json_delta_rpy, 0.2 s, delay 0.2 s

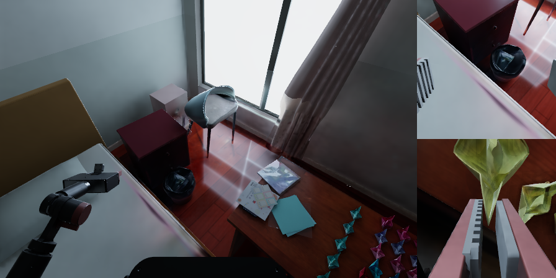R 128 -510 109, 7 -1 -100, -18 -98 0, 8. L 549 391 215, 75 -1 -66, 1 -100 2, 70. Base. Camera 106 0 881, 69 0 -72, 0 -100 0

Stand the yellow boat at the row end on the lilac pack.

{"right": {"grip": 0.09}, "base": {"forward": 7.1, "left": 6.8, "turn_left": 0.0}}
